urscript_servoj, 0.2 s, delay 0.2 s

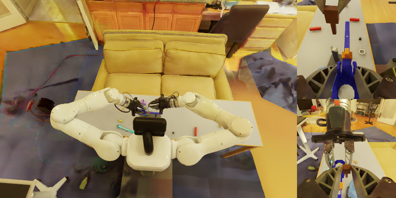R joints 41 -22 -51 -123 77 3 35, 335 4 509, 7 89 -46, 100 -6 2, 13. L joints 127 29 -112 -120 -69 4 -42, 320 62 437, -1 -71 -71, -100 2 0, 26. Camera -164 -8 1500, 49 3 -87, 6 -100 0
servoj([0.7074, -0.3921, -0.8961, -2.1462, 1.3499, 0.0442, 0.6161]) # right
rq_move(215) # right
servoj([2.2247, 0.5004, -1.9464, -2.0884, -1.2095, 0.0671, -0.7293]) # left
rq_move(176) # left

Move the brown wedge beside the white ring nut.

servoj([0.6965, -0.4114, -0.9008, -2.1484, 1.3243, 0.0505, 0.6506]) # right
rq_move(255) # right
rq_move(255) # left
